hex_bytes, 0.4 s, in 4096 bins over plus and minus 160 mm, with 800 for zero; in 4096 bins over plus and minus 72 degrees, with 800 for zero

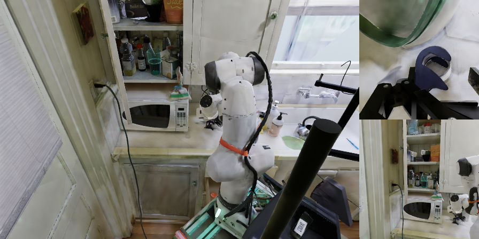R 238 876 1081, 29 81 50, 66 21 -72, 74. Camera 940, 0 62 78, 100 0 0

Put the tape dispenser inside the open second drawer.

7F78048C17FE800801291
